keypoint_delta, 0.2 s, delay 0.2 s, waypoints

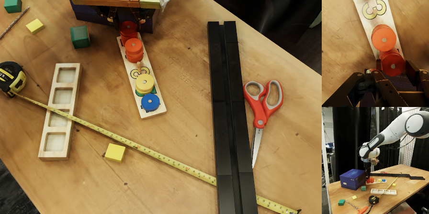R -78 499 450, -1 100 -1, -100 -1 7, 36. Camera 568, -2 89 46, 100 2 0

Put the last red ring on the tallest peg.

R500498500467500505538501500
